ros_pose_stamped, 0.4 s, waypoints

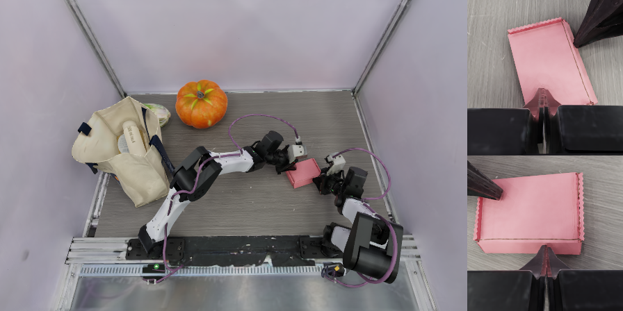R 256 -299 30, 78 35 -52, 32 -93 -15, 0. L 302 -218 45, 3 -88 -47, -100 -4 0, 0. Camera -168 12 962, 50 1 -87, -1 -100 -2
right_pose: {position: {x: 0.2556, y: -0.2992, z: 0.0297}, orientation: {x: -0.866, y: -0.109, z: -0.467, w: 0.145}}
right_gripper: {position: 0.0000}
left_pose: {position: {x: 0.3020, y: -0.2178, z: 0.0447}, orientation: {x: 0.616, y: -0.594, z: 0.371, w: 0.359}}
left_gripper: {position: 0.0000}

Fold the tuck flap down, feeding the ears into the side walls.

right_pose: {position: {x: 0.2562, y: -0.2981, z: 0.0268}, orientation: {x: -0.865, y: -0.108, z: -0.467, w: 0.145}}
left_pose: {position: {x: 0.3021, y: -0.2178, z: 0.0447}, orientation: {x: 0.616, y: -0.594, z: 0.372, w: 0.360}}
